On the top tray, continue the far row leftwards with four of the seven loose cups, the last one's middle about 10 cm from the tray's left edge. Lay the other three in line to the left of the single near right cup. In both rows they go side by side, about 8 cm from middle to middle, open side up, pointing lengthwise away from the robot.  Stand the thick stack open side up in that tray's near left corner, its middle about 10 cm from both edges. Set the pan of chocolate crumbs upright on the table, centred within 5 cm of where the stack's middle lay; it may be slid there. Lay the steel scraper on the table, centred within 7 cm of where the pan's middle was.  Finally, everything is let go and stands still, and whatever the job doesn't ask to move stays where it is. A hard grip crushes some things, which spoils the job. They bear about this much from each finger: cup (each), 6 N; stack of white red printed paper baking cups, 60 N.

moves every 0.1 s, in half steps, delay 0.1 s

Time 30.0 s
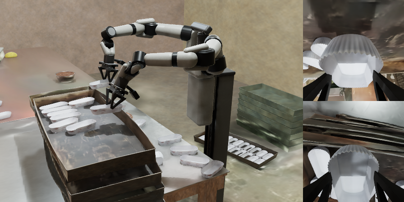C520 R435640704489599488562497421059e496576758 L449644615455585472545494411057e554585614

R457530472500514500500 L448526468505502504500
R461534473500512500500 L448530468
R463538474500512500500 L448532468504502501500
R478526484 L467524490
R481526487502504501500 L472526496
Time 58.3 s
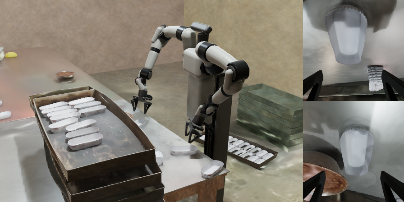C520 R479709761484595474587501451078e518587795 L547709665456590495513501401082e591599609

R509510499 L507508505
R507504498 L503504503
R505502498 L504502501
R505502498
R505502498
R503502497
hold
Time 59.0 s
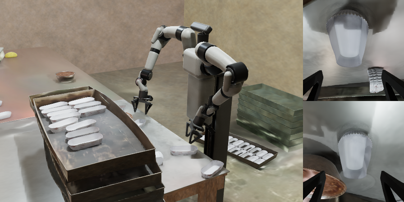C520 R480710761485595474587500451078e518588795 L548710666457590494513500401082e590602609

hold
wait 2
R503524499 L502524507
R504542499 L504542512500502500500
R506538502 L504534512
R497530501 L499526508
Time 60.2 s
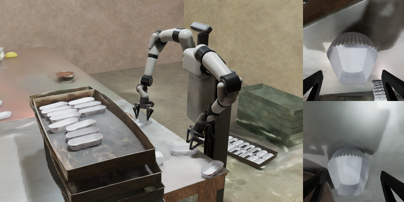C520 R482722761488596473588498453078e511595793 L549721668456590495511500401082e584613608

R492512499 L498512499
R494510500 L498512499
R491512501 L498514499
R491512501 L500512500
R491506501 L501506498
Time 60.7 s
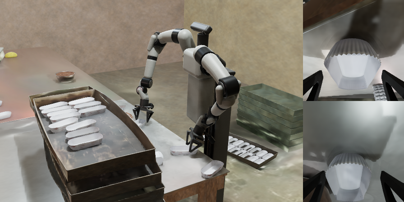C520 R482725761488596473588498453078e510597792 L549724668456590495510500401082e582616608

R491500501
R489498500499504502485 L497500497501498498480
R489498500499504502485 L497500497501498498480
R491498501499502502492 L497500497500500500490
R495500502
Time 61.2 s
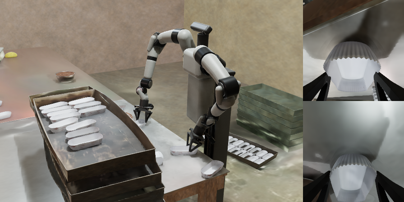C520 R482725761487595473588498453062e509598792 L549725668457590495511500401060e582617608

hold
hold
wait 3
R500500500500500500495 L499500502500500500495
R500500500500500500495 L499500502500500500495
L500500500
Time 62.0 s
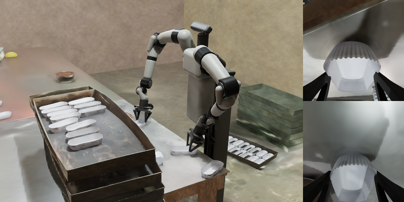C520 R481725761487595473588499453060e509598792 L549725668457590495511500401059e582616608

hold
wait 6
R510490495 L498488499
R519482490 L498476499
R523468485 L498462499
R522462497 L501458498
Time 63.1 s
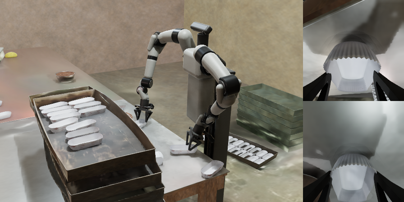C520 R483723758487595472588498453059e511596792 L548722668457590495512500401058e583614608

R511444500 L497448497
R502430501 L494438498
R497452501 L496460499
R503484503 L497486497
R511502504
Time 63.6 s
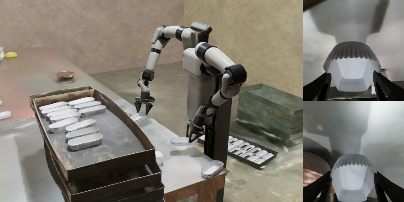C520 R483711757484595473588501452059e518588795 L548711668457590495512500401058e589603609

R511502504
R512502502
R511502504
R509502503
R506500502
hold
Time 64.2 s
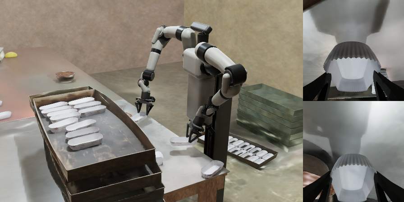C520 R484711758486595473588500452059e518588795 L548711668457590495512500401058e589603609

hold
hold
hold
R496474492 L489476483502498501500
R495450485500502500500 L476452468
R484432475 L468450454501496504500
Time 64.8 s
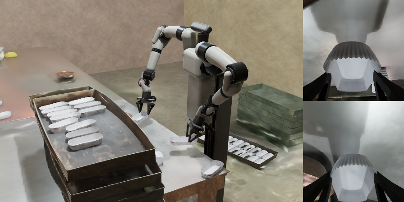C520 R486709757488596474588498453059e520587795 L547708666457590496511501401058e591600610

R483428470499504504500 L473464452502496505500
R487442472 L481478459501496503500
R486442469499504504500 L478478462501494504500
R485438465499506504500 L478476462503496503500
R486440463499504504500 L480478463
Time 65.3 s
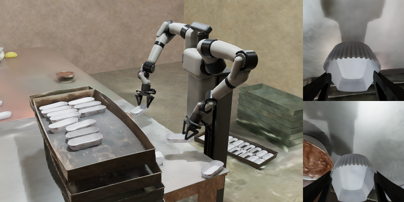C520 R485693750487596474587498450059e528580797 L540700654454589497512503401058e601587615

R483442466 L478476462503496503500
R486440463499504502500 L477476464505496504500
R484444462499506504500 L480478463
R482444462499504504500 L481476463501498503500
R484444462501504503500e504496501 L482474462
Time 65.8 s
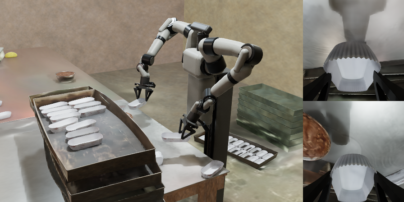C520 R483681742487596474586498448059e531577797 L535695646451587498513505401058e606583619

R482446462e499496502 L480474463501496504500
R484448458499506502500 L479464458
R490448458501508498500 L477454447504498501500
R473430441 L465428434502498505500
R471432438501500504500 L468418435
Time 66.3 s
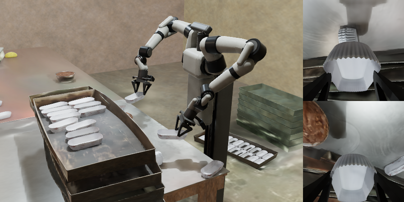C520 R480667732486596475583498445059e530575796 L529685636449586499513507401058e611579624

R479454454502502501500 L473424445501498503500
R477464464 L474434461
R479470469500502500500 L481442465
R483478477 L486458476e512506507
R483480477501502503500 L482458474e508508503
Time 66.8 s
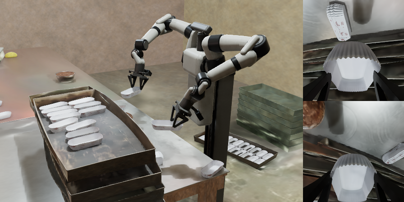C520 R476656722486596474583497444059e525572791 L523668624448586499513507401058e616576628

R482478474 L471448474
R478472468501502503500 L455430465
R483480477 L479462482
R484482475500504500500 L476470483502498501500
R479478469 L468462476
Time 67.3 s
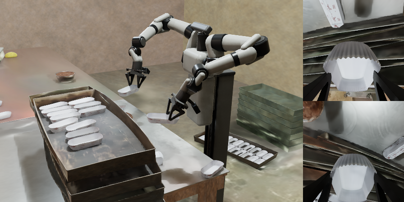C520 R473652717487596475582496442059e521570787 L518656617448585499514507401058e616576627

R478476466 L462456471501496503500
R478476462501504503500 L462466475502496501500
R473476456502506501500 L457470472500494500500
R469472446499506502500 L446466461499492502500
R471476445500506500500 L445476463500492500500
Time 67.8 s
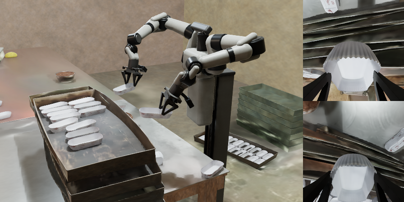C520 R467647708486596476579496439059e515569781 L508646609446584497518508402058e610574623

R473482445502508501500 L444486462500492500500
R472482443502508501500 L443494464500490500500
R473484441501508503500 L443500464501490498500
R473486441501510503500 L440502465501490498500
R475492440499510502500 L438506465500490500500
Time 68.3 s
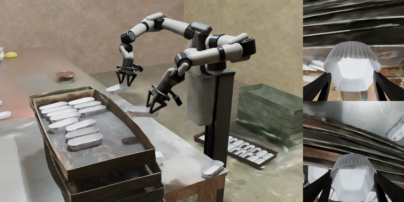C520 R461644696486597478574496433059e508568770 L494640598446583491526507404058e598575618

R474492437499510502500 L440510467500488500500
R473494439501512503500 L440512465500488500500
R474496437501512503500 L438512467502490501500
R477500436499512502500 L438516467502488501500
R477502436499514502500e475516451 L439522469500488500500
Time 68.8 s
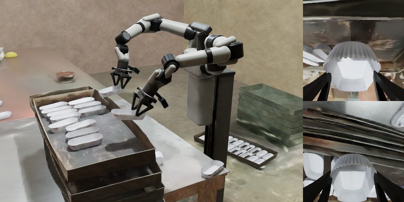C520 R454642683482597481566497425059e503568757 L479640587445582485535506407058e584578613

R478508439502514501500 L438524471500490500500
R479512441502514501500 L436522470502490501500
R479514441501512503500 L437526468502488501500
R480514439499512502500 L439530469500488500500
R481518442500514500500 L441534470498490499500
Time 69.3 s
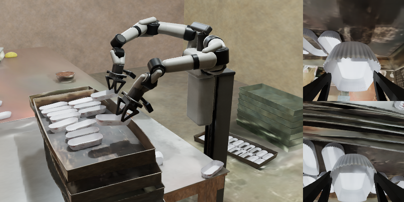C520 R447645670478596484557499418059e498572745 L464642577445581479544507411058e568584611

R479524446500514500500 L440536472498490499500
R481530448500510500500 L440538472500490500500
R481536453500510500500 L439542474501490498500
R483546464502508501500 L440546478503492499500
R486550476 L438550488502494501500
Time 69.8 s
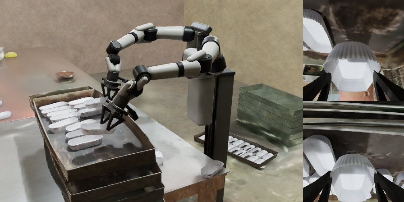C520 R442652659477596486548499412059e495579734 L450647567446580471553505416058e551592613

R493532485 L463540503
R497526490 L472548511
R497526490 L477546500
R499526491 L479550499
R503526492 L487554512
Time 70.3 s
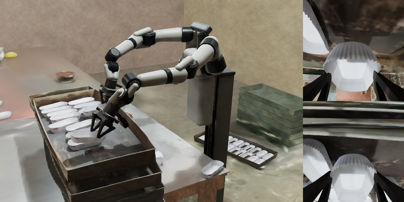C520 R440660658476596488547501412059e493584730 L441654563446579469555505417058e538598618

R502520494 L493548514
R502516494 L497538508
R503514492 L497530503
R503510491 L497520501
R505510493 L497520503
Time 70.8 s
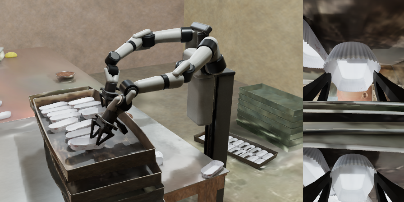C520 R439664658476596488547501412059e492586730 L440662564447580471555505416058e534603620

R503510492 L499522504
R502514494 L499526504
R502514494 L499526504
R502508494 L498520506
R503502492 L496512505
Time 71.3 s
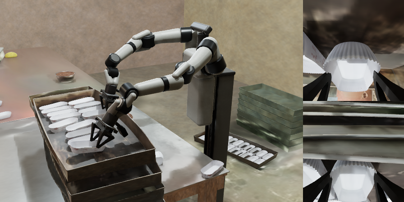C520 R439667658476596488547501412059e492587730 L440665564447580471555505416058e534604620

R503500492 L497506503
R503500492 L496508505
R503500492 L499508504
R502500494 L499508504
L499508504
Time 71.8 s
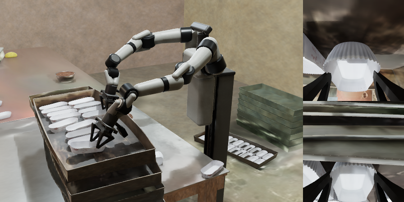C520 R439667657476596488547500412059e492587730 L440665564447580471555505416058e534604620

L499506502
hold
hold
hold
hold
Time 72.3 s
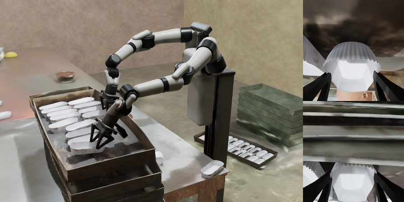C520 R440667657476596488547500412059e492587730 L440666565447580471555506416058e534605620

R500500500500500500510 L500500500500498500510
R500500500500500500510 L500500500500498500510
R500500500500500500506 L501498498500500500507
L501496496
hold
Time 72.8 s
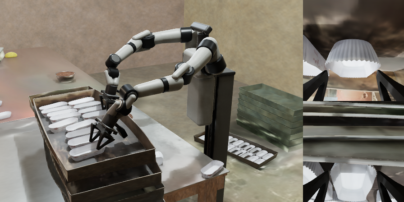C520 R440667657476596488547500412067e492587730 L440666564447580471555506417067e534605620

hold
R503484503498502499500 L511480506503500499500
R508468507 L519458511506502496500
R510456525501506498500 L534432512508504495500
R501448545500512500500 L542416520511506493500
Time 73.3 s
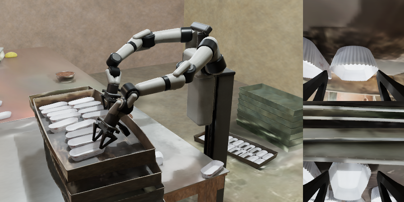C520 R443664656478597486547498412067e492586731 L443664567449583476554508416067e537602618

R500458558500516500500 L553434524514508490500
R501466560501518498500 L556448522514508490500
R503474561501520496500 L555460529517510489500
R503478563499520497500 L555462535517510489500
R502482565499518497500 L554464539519512490500
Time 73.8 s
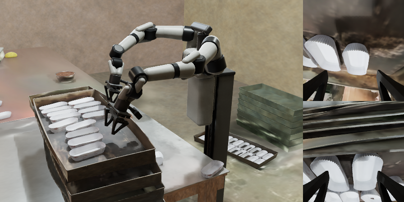C520 R445656667479597487536495407067e495577742 L456652574457590491549515414067e546592615

R502484565499520496500 L556466538517512489500
R503488563499520496500 L557472536516512491500
R504490563499520496500 L558476540516512491500
R504494565499520496500 L560480539517512489500
R501494566499520496500 L562482540516514491500
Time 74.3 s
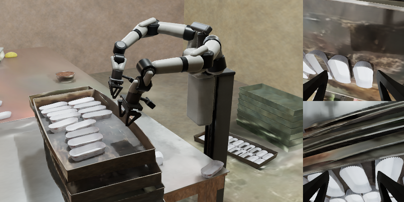C520 R447654681482598488521492403067e500572754 L471647584466594508543523413067e555586613

R502496565499520496500 L560488541515514493500
R502498565499520496500 L562494540514514490500
R504500563499520496500e519498547 L562500540514514492500
R504502565500520494500e519500547 L560504541511514493500
R504504565498520493500 L561516537508514496500
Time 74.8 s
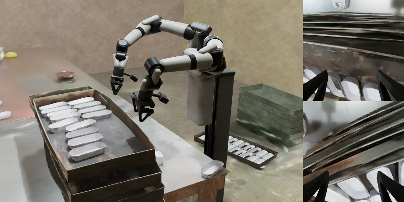C520 R448654695484598489505490401067e504570764 L486647594476594523534531411067e565584611

R503506563498520493500 L558524538507514498500
R504512563498520493505 L554534533503514499514
R501508560498520493505 L554546526500514500514
R502508558498520493505 L546550525497514503508
R500510558498520493500 L544554525494512504500
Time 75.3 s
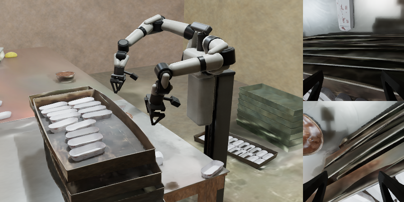C520 R449657709488599490488488401072e508570772 L499654604480594529522533408081e577583610

R500514558498518493500 L540558523493512506500e547512494
R500516559498518493500 L537558522493512508500e544512495
R500520559498520493500 L538568514488508509500
R500522558498520493500 L539570514488508509500
R499524555498520493506 L531564514486508510500
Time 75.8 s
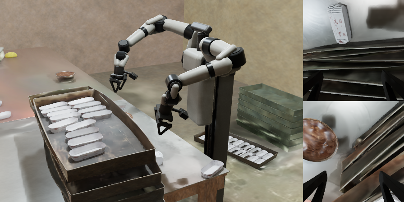C520 R449660722492599491474489404073e512571778 L508669609476594525510528405081e587584610

R495524554498520493506 L529562513485506512500
R492524557498520493505 L529566513485506512500
R493526555496520492500 L530566511485504512500
R492528552496520492500 L528564510484504513500
R493530553498520493500 L530564511483502513500
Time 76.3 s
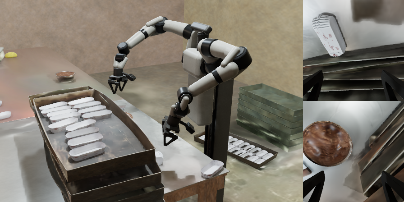C520 R447666734495599491458490410080e513574782 L514685613466593514503516401081e593585611

R493530553498520493500 L533564510483500513500
R492530552498520493500 L534564512484500513500
R490530552498522493506 L538560512484496513500
R490530550498522495506 L539558514484494513500
R488530549498522495505 L546552515484490513500
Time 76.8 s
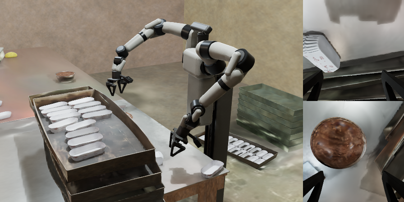C520 R445674746499600490444492417083e511577784 L523701615454589500503501400081e596588611

R488530549498520495500 L550548514486486514500
R488532549498520493500 L560536516489480513500
R487530546498522495500 L565530513490476511500
R486528544499522496500 L569518510493472508500
R487530542498520495500 L567508514497472508500
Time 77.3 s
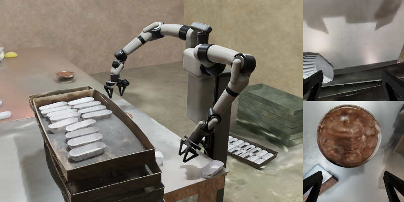C520 R442682757503599490431495428086e509582785 L537711618446582481520491402081e598592611

R484532545498520495500e488528509 L568498512497470508500
R487534542499520496500 L570496513499468508500
R492536546500520494500 L569492515502468507500
R490538550500520494500 L570490513503468503500
R489538541500518494500 L571486509503466503500
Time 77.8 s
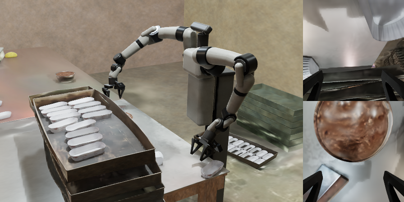C520 R438690768503599489419496442086e506588785 L555711621448578466547493412081e600592612

R491538531500516494500 L569484510503466503500
R497524514498510495500 L542492509502480501500
R498524512499508496500 L536496507502484501500
R495524515499508496500 L535492504503480503500
R495524515499508497500 L545496510506480500500
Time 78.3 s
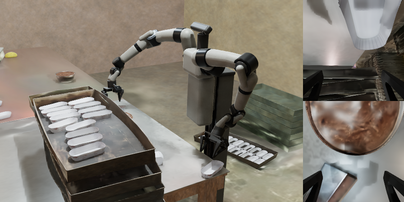C520 R435698775504599489413498451086e502594784 L567708623454577457565497424081e600593613

R503518510499504496500 L530500505503488499500
R501514504499504497500 L520504503500492500500
R496512501 L521508506502492501500
R497514501 L521510508504492499500
R500514500 L517508506503494499500
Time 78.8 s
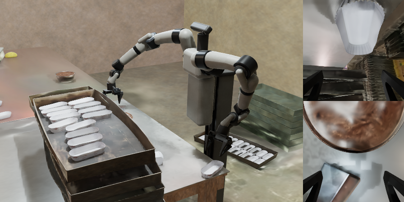C520 R435702778506599489411500455086e500598783 L574708624458578454573499431081e600596612

R500510500498502499500 L516508504502494501500
R496508501 L515508505502494501500
R495508502 L515508505503494499500
R496508501498502499500 L514508503
R497504497 L510504502
